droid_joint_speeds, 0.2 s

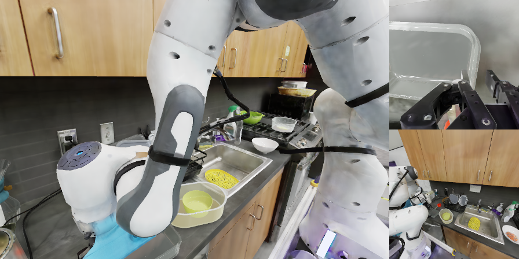R joints 49 38 -6 -121 -23 156 75, 413 359 63, 13 -18 -98, 18 97 -15, 31. Camera 41 518 547, 60 -73 -32, -76 -65 6

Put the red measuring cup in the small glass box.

[-0.30, -0.08, 0.20, 0.31, 0.32, -0.28, -0.59, 0.60]
